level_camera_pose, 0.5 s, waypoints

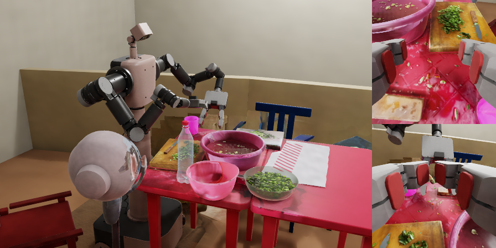R 89 585 1930, 34 30 89, 94 -7 -33, 13. L 151 737 1998, -21 57 -79, -96 2 27, 105. Camera 844, 0 34 94, 100 0 0
R522646732534530589594493467013 L538684749479557421404502527105

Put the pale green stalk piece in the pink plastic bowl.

R550634687560531573578495438013 L538684749479557421404502527106
